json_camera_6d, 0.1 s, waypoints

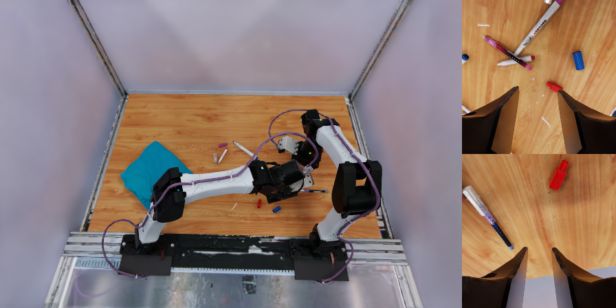R 311 42 997, -3 46 89, 27 -85 45, 28. L 153 124 911, 41 15 90, 25 93 -27, 46. Camera 970, -1 -51 -86
{"right": {"position": [0.311, 0.042, 0.997], "rotation": [-0.962, -0.254, 0.104, 0.273, -0.849, 0.452], "gripper": 0.028}, "left": {"position": [0.153, 0.124, 0.911], "rotation": [0.880, -0.332, -0.340, 0.246, 0.931, -0.270], "gripper": 0.046}}

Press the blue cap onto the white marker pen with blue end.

{"right": {"position": [0.307, 0.008, 1.026], "rotation": [-0.902, -0.414, 0.124, 0.427, -0.807, 0.408], "gripper": 0.028}, "left": {"position": [0.184, 0.175, 0.938], "rotation": [0.767, -0.631, -0.117, 0.531, 0.726, -0.437], "gripper": 0.047}}
